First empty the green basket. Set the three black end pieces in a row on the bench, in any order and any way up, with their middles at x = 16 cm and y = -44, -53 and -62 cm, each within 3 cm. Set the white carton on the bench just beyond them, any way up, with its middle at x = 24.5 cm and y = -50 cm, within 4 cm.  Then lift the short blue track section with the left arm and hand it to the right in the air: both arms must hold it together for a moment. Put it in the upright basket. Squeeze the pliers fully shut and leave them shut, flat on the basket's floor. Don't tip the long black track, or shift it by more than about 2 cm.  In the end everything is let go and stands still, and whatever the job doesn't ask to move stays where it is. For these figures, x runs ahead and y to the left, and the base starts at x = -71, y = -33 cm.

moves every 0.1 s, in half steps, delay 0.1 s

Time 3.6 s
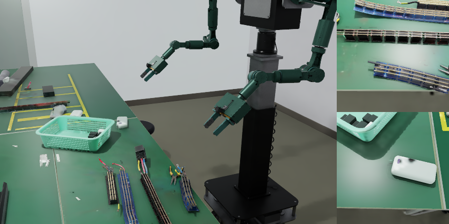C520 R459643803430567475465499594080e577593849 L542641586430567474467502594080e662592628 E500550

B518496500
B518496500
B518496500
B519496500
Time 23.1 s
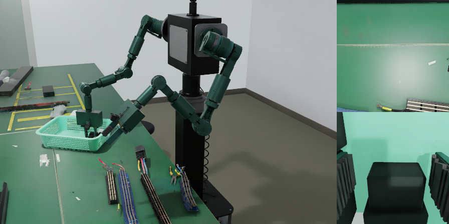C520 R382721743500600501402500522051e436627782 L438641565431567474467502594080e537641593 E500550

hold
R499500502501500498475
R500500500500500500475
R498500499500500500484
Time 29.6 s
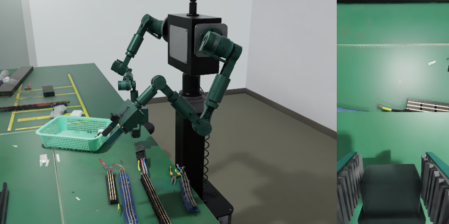C520 R453708718500600500400500493038e435627785 L437641565431567474467502594080e537641593 E500550

R500528500
R499528502502498501490
R500526500
R501526498
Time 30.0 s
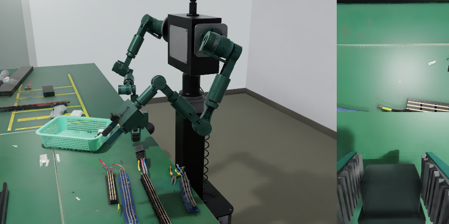C520 R453713718500600501400500493038e437628784 L437641565431567474467502594080e537641593 E500550

R502528501
R501526503
R502520501
R500516500
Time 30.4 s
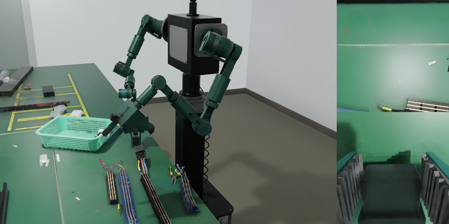C520 R453719719500600501400500492038e439629784 L437641565431567474467502594080e537641593 E500550

R500508500
hold
R501500498500500500524
R500502500500500500524
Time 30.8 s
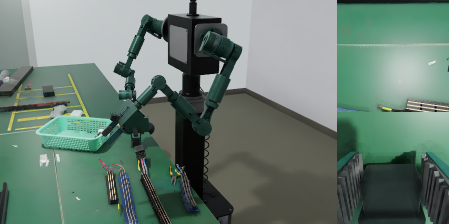C520 R453720719500600501400500492045e440629784 L437641565431567474467502594080e537641593 E500550

R500500500500500500517
R500500500500500500506
hold
hold
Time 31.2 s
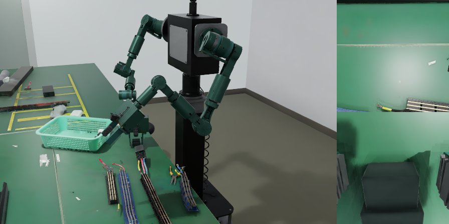C520 R453720718500600501400500492061e439629784 L437641565431567474467502594080e537641593 E500550

hold
R500488500
R500476500
R498472499
R498474499
R500474500
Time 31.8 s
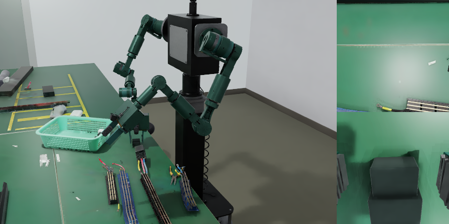C520 R454715718500600501400500492061e438628784 L437641565431567474467502594080e537641593 E500550

R500472500
R500482500
R500482500
R499476502
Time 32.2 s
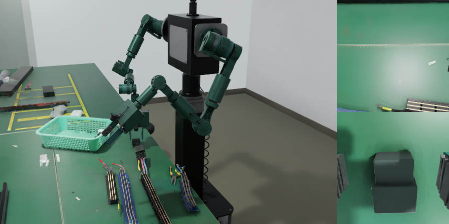C520 R454710718500600501400500492061e437627784 L437641565431567474467502594080e537641593 E500550

R500472500
R498472499
R498474499
R500474500
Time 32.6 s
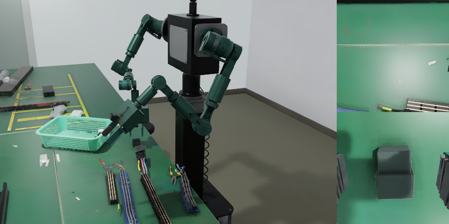C520 R454704718500600501400500491061e435626784 L437641565431567474467502594080e537641593 E500550

R500480500
R500492500
hold
hold
